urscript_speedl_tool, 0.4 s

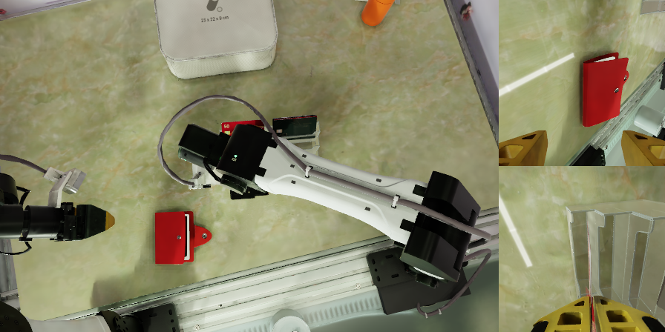R -4 709 108, 2 99 10, -8 -10 99, 0. L -287 722 11, 72 70 1, 69 -72 3, 49. Camera 808, 0 99 17, 100 0 0

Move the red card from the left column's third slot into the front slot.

speedl(in_tool([-0.011, -0.002, 0.020, 0.00, -0.01, 0.00]), a=5) # right
rq_move(255) # right
speedl(in_tool([0.000, 0.000, 0.000, 0.00, 0.00, 0.00]), a=5) # left
rq_move(118) # left
